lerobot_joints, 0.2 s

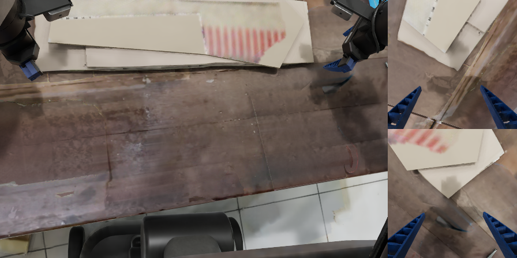R joints -59 -61 57 -66 98 -72 55, 449 -333 95, 4 8 -100, 80 -60 -1, 100. L joints -54 66 -56 -74 -95 -71 -52, 420 355 95, 5 -7 -100, -83 -55 0, 101. Camera 159 202 845, 14 -23 -96, -4 -97 23
{"right_j1.pos": -59.4, "right_j2.pos": -60.9, "right_j3.pos": 57.0, "right_j4.pos": -66.5, "right_j5.pos": 97.7, "right_j6.pos": -72.3, "right_j7.pos": 54.8, "right_grip.pos": 99, "left_j1.pos": -54.5, "left_j2.pos": 65.7, "left_j3.pos": -56.3, "left_j4.pos": -74.1, "left_j5.pos": -95.5, "left_j6.pos": -71.0, "left_j7.pos": -51.9, "left_grip.pos": 100}

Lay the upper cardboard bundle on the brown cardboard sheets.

{"right_j1.pos": -60.1, "right_j2.pos": -61.5, "right_j3.pos": 58.3, "right_j4.pos": -66.8, "right_j5.pos": 97.3, "right_j6.pos": -71.9, "right_j7.pos": 55.0, "right_grip.pos": 100, "left_j1.pos": -54.4, "left_j2.pos": 65.8, "left_j3.pos": -56.3, "left_j4.pos": -74.3, "left_j5.pos": -95.4, "left_j6.pos": -71.1, "left_j7.pos": -51.8, "left_grip.pos": 100}
